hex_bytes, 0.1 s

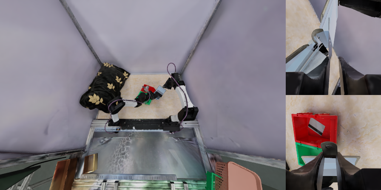R 213 732 517, -17 77 62, 80 48 -37, 20. L 131 777 429, 84 5 54, 33 -84 -44, 14. Camera 972, -3 87 49, 100 4 0

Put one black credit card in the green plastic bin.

800800800800800800E5B7FB804801800800800D32
